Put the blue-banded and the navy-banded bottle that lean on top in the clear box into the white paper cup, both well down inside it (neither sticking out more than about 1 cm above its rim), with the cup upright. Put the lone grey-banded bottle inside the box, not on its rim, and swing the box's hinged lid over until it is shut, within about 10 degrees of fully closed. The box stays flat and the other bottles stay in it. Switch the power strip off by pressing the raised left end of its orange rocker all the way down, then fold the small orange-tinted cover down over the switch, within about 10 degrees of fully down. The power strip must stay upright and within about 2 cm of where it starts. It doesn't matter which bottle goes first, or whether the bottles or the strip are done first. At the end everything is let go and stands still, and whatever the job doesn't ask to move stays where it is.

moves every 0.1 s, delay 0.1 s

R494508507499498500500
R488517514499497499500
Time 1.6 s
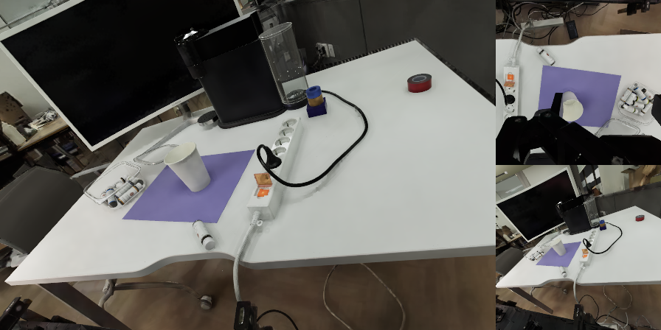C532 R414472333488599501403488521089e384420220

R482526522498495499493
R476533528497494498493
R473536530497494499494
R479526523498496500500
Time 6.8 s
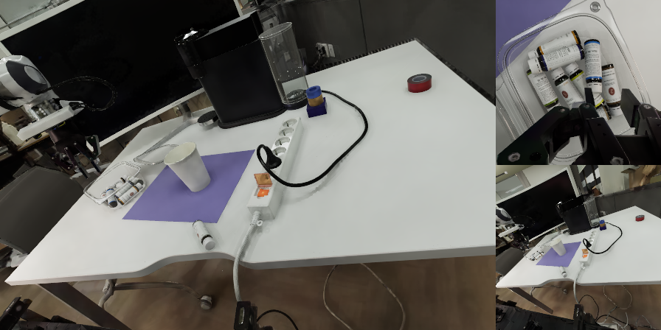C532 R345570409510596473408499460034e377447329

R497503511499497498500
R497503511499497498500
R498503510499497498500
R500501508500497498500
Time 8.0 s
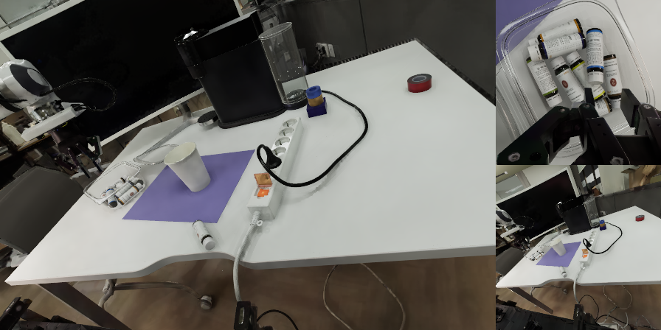C532 R343571412513595472410500457034e375452332

hold
hold
hold
hold
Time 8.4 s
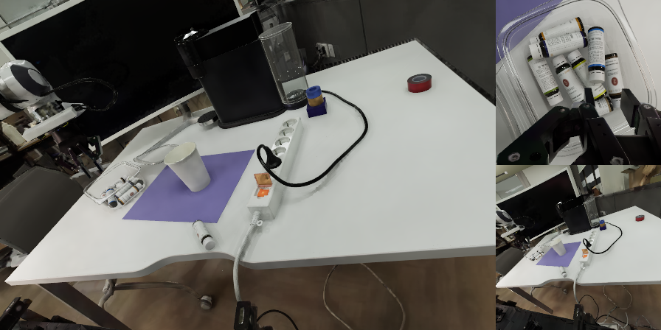C532 R344572412514595472410500456034e375453332

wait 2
R502511498
R503523496499499500500
R504532493
R504535493
R503533494
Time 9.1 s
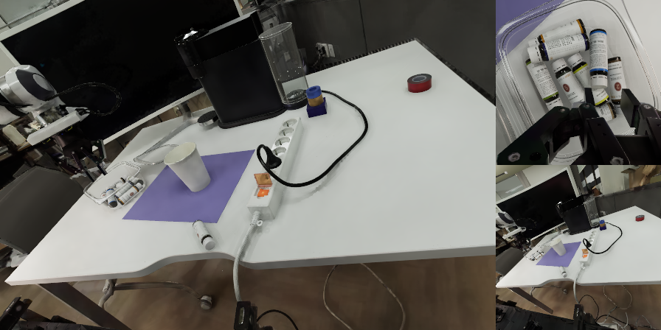C532 R345576411514595471410500456034e375455333

R502525495
R502518495
R502513495
R501511495
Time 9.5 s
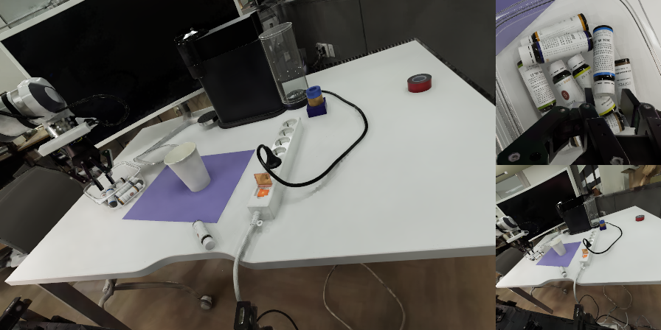C532 R345584410514594470410500456034e375459335

R502510494
R501508494
R501508494
R501508494
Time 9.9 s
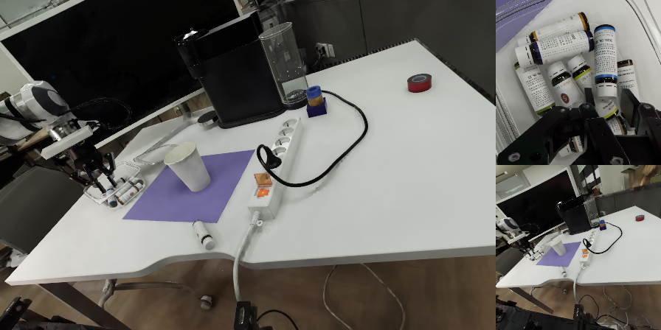C532 R346587410514594470410500456034e375460335

R501507495
R501506495
R501504496
R501503496
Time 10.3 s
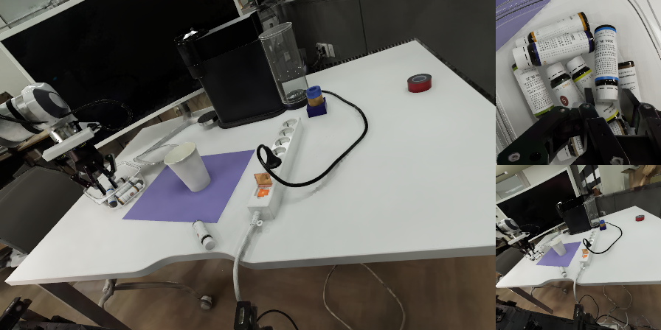C532 R346588409514594470410500456034e375460335

R501502496
R501502496
R501502496
R501500496
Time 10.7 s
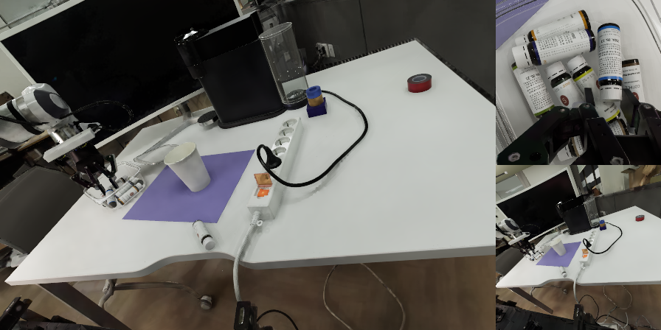C532 R346589409514595471410500455034e375460335

R500499496
R500499496
R500498496499501500466
R500497496499501500466
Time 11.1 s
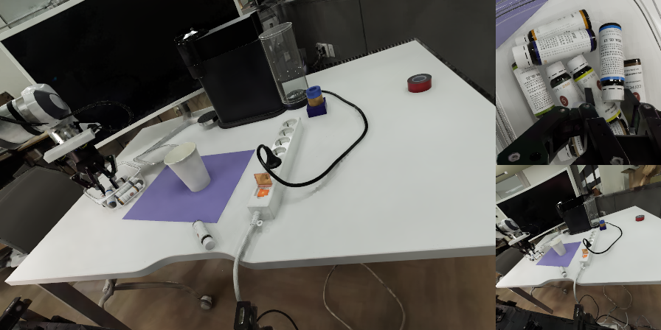C532 R346589409514595472411500455033e375459335

R500498496499501500468
R499500496499501500479
R499500497499501500479
R499500497499501500479
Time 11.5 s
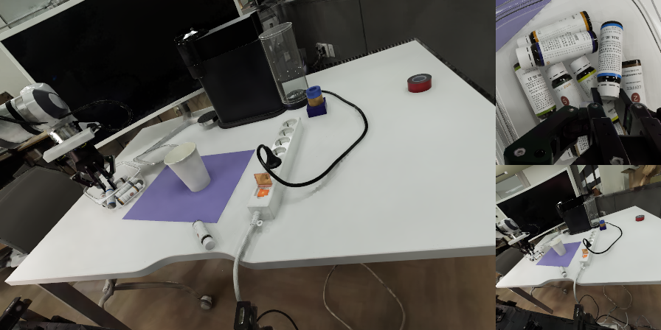C532 R346588409514595472411500455021e375459334

R499500497
R499500497
R499500497
R499500497
R499500497
R499500497
R499500497
R499500498
hold
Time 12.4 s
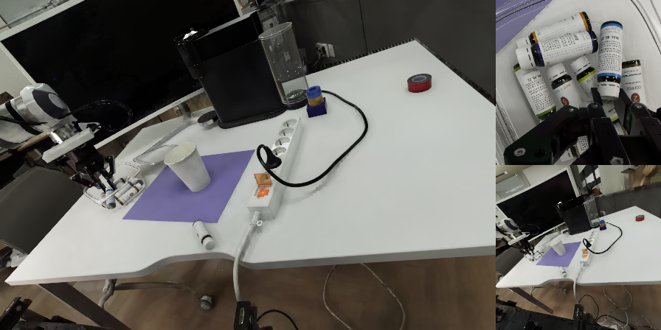C532 R346588409514595472410500456021e375459334

hold
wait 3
R497488503
R495477505
R494458507
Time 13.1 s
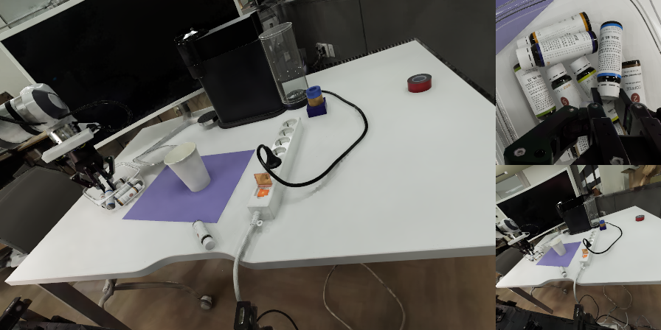C532 R346588408515595471410500456021e375458334

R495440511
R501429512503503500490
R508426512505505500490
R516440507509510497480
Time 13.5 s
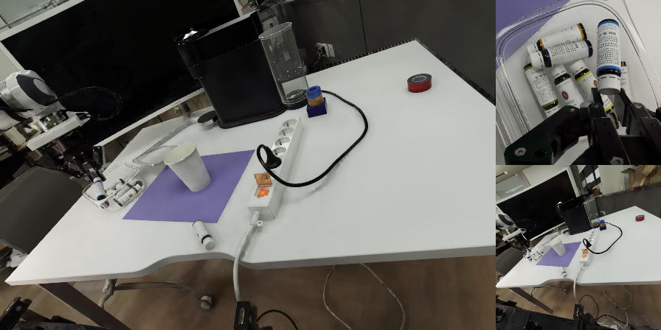C532 R345575409515594471410501456017e375452331

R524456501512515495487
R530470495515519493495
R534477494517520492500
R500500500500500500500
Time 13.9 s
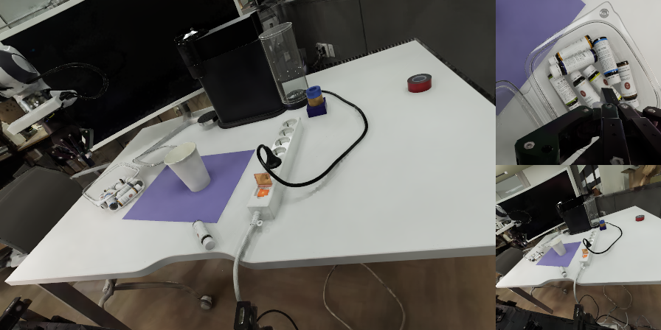C532 R350562408516596477405509472000e377442325

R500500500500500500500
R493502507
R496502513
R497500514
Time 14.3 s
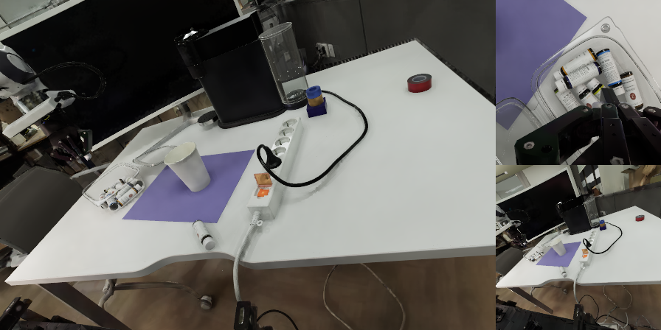C532 R352562404517596476404511474000e378438323

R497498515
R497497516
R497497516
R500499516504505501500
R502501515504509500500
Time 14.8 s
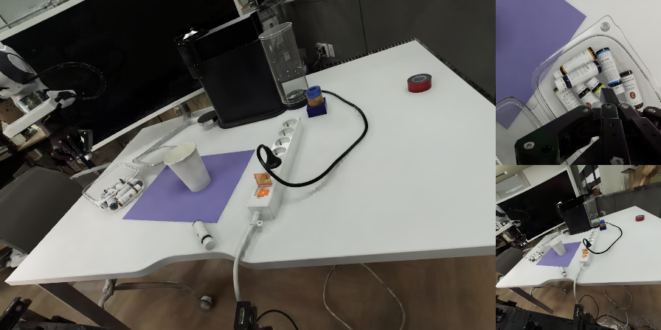C532 R352562405517596477404511475000e378438323

R507505512505516499514
R509508510506521498506
R511509510507524498508
R512510508507525498500
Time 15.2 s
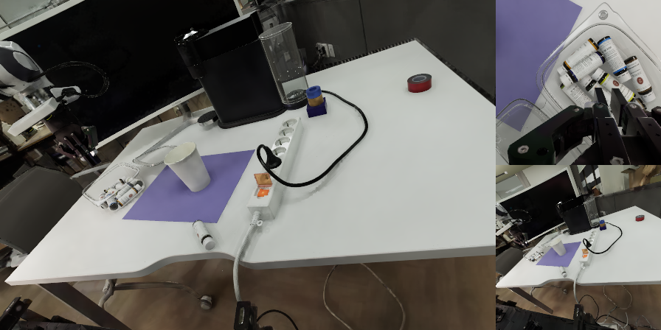C532 R354562409514597479401512492010e378439323

R512509505507526498507
R513509503507526498500
R513508502507526498508
R513507501507526498500
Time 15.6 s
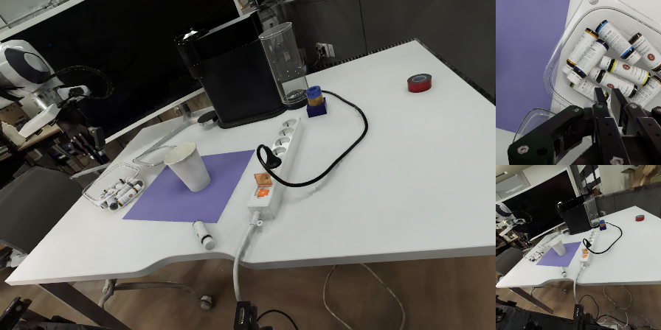C532 R358565412510598482403513519014e379439324

R513506501507526498507
R513505500507526497500
R513504500507525497507
R511503499506523498500
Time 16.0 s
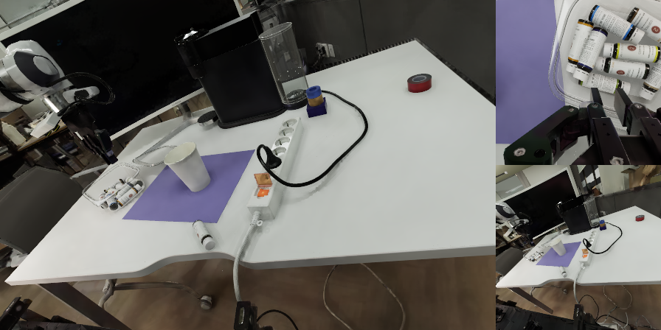C532 R362568414508599486412513546021e379439324

R509501497505518498500
R508500497505516499500
R508500497505515499500
R508500497505516499500
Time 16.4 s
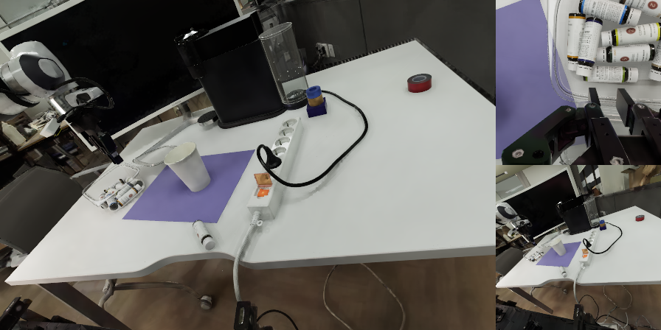C532 R365570415507599489424512563025e379439324

R508499496504513499505
R506498495503511499505
R504496494502507499500
R502495494502504499500
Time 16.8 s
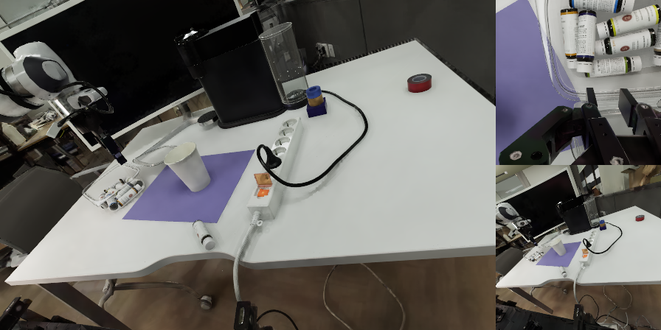C532 R367571416506599492433510574030e378439324

R500495494
R500495494
R500495493
R501495493
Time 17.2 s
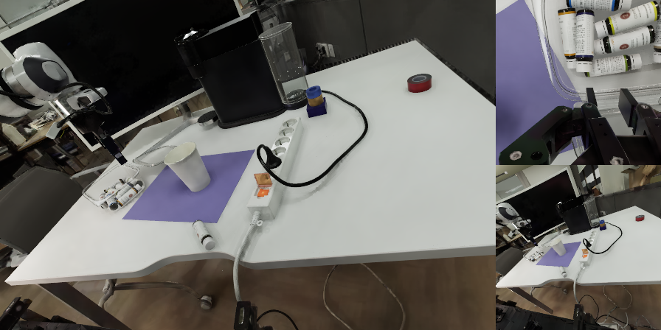C532 R367571416507599492435510575030e378439323

R501494494
R500495495
R500496497
R500498499
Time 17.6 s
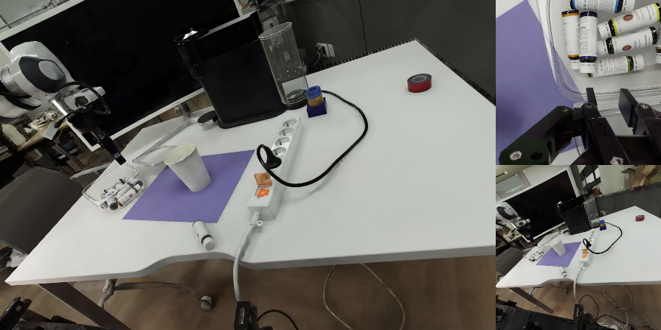C532 R367570415507600493435510575030e378437322

hold
R500502501
R500503502
R500502502
R500502502
R500502502
R500502502
R500502502
R500502502
R500504499
R501506497
R501508495499499499500
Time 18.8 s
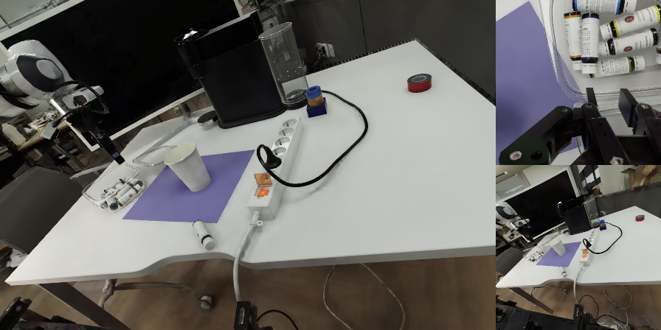C532 R367570414507600493435510575030e378437321

R502509493
R502508492
R502507493
R501504494
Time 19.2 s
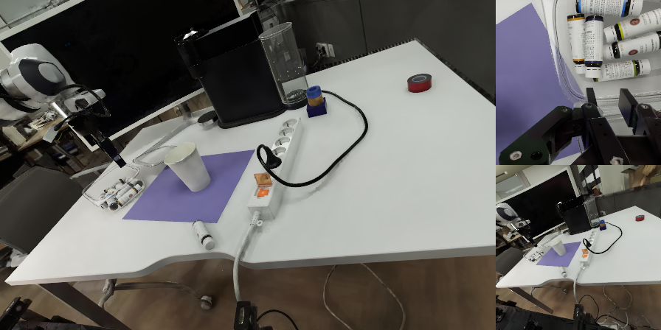C532 R368572412507599492435510575030e378437322

R501502496
R501501498
hold
hold
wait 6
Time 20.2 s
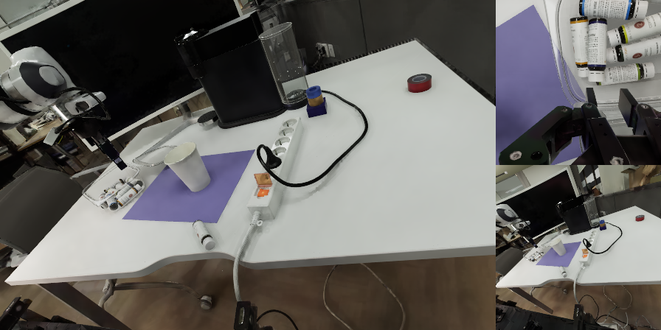C532 R368573411507599492435511575030e378437322

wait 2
R502506498499499499500
R503514496499498498500
R504524496
R504530497
R503531499
R503527501
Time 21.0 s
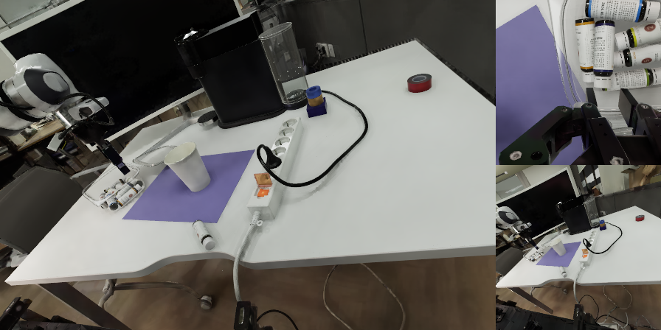C532 R368578409508599492434512574030e377439323

R503522502
R502517503
R502514504
R501513504
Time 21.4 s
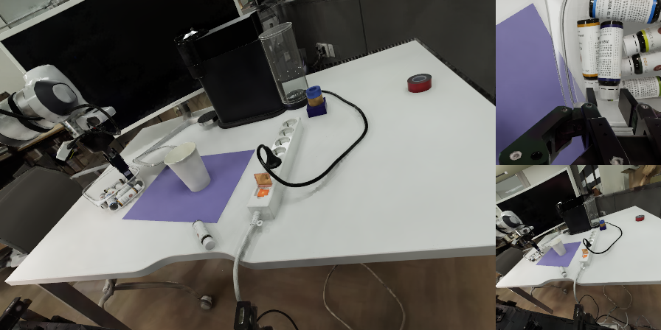C532 R369584408509599491434512574030e377442325

R501510504
R501510504
R502511504
R502510504
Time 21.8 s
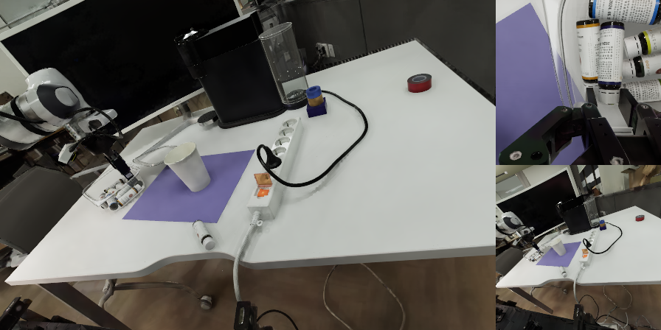C532 R369586408509599492434512574030e376443326

R502509504
R502507504
R502506505
R502505505
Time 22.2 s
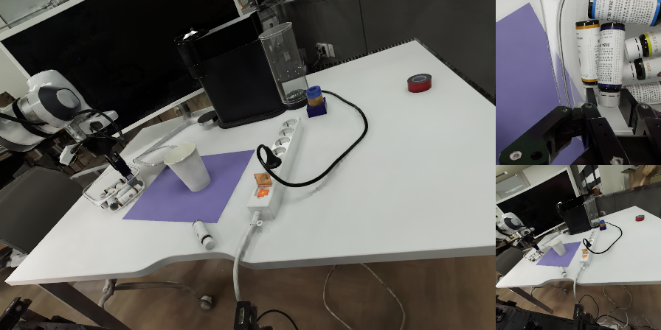C532 R369587408509599492434512574030e376443326

R502503505
R501503503
R501503502
R500503500
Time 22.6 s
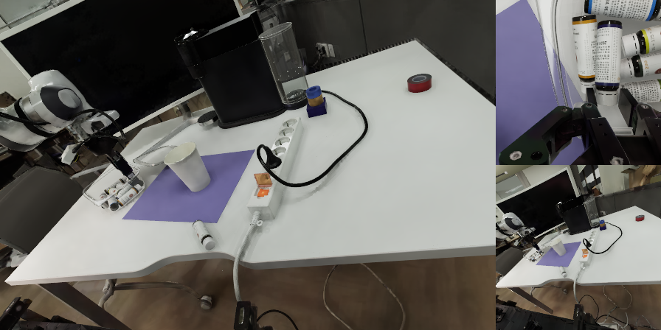C532 R369587410509599492434512574030e376444327

R500503498
R499502497499500501470
R499501497500500501470
R499501497500500501472
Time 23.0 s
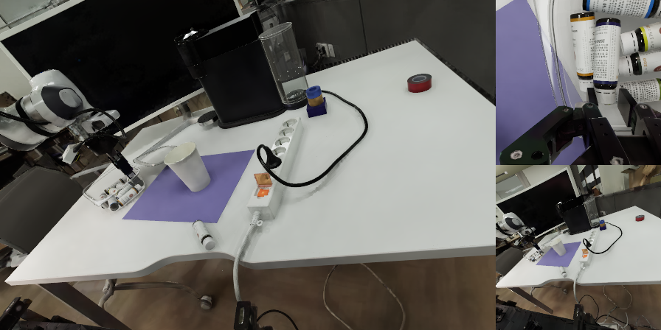C532 R370587410509599492434512574025e376444327

R499501497500500501480
R499501497500501501480
R499501497500501501480
R499501497
R499501497
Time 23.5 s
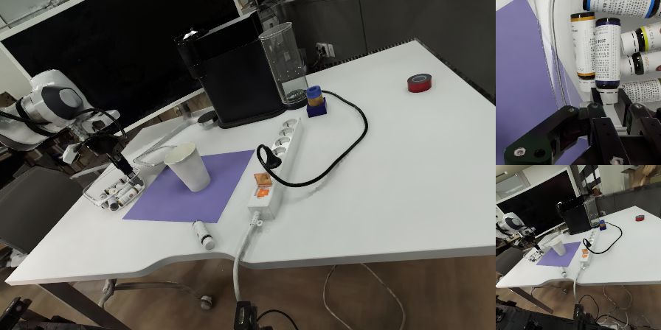C532 R370587410509599492434512574021e376444327

R499501497
R499501497
R499501497
R499501497
R499501497
R499501497
R499501497
R498489498
R497478499
R497458499
R496440500
R501423498501502498490
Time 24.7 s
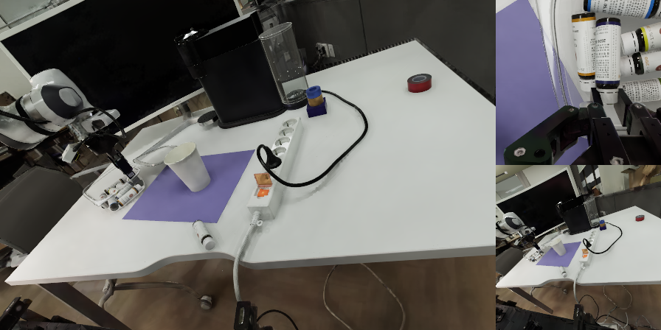C532 R370586410509599491434512574021e377443326

R507414496503503495490
R518422490505507489490
R525435483508511483490
R529448476509514480490
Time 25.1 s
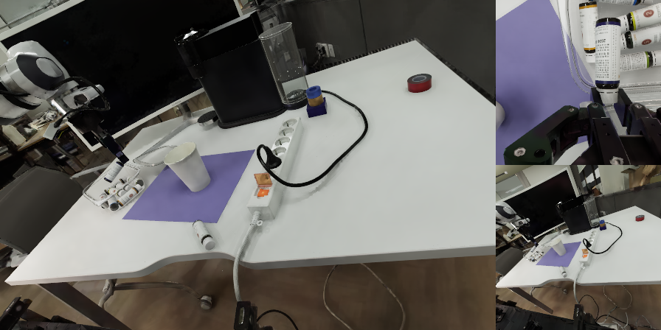C532 R373568412515599493437515576021e377435320

R529456473510515479490
R530459473510515479490
R533458473510515479490
R536459473511515480490
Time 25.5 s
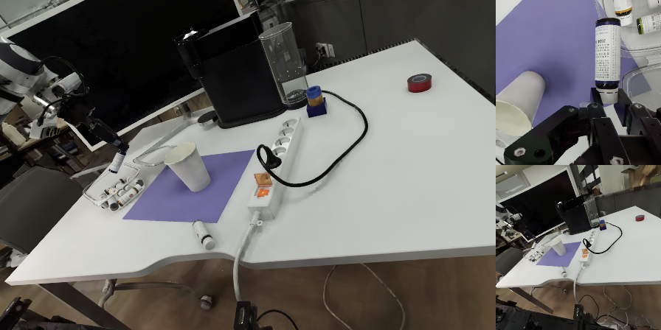C532 R384559408537593498451521585021e374429313

R538460473511514481490
R527467477509511487490
R526471477509511487490
R527473477509512485490
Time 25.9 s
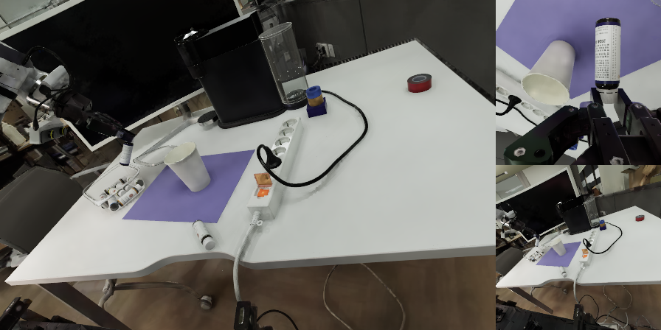C532 R396553403555584500466522591021e372426308

R528474477511514482490
R526476478511514480490
R525479480512514480490
R525481482512514479490
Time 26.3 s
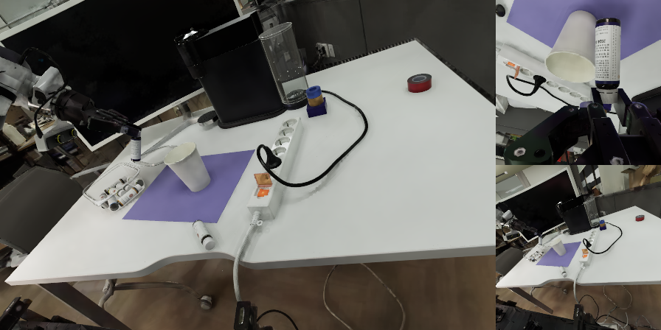C532 R405549398570572499482520596021e371426307

R527485484512514479490
R526487486511513479490
R520488491509509484490
R516488495509508486490
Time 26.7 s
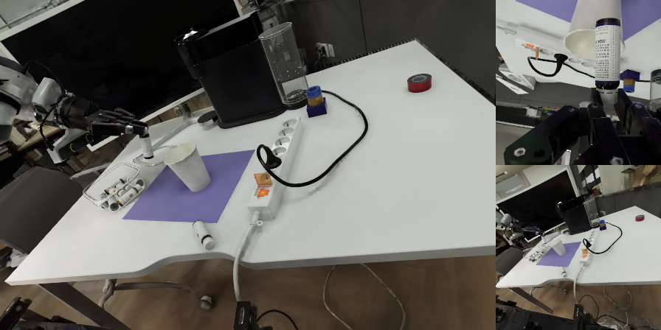C532 R414547392582557494498513599021e367428308

R513486498508507488490
R511484499508506489490
R509484500507505490490
R507484501507504491490
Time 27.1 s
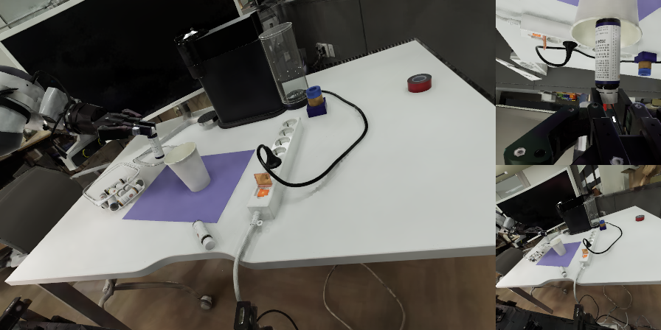C532 R419547390588547491506509599021e364431310

R504485502506503493490
R503485502506503494490
R504485502506503494490
R505485501506504493490
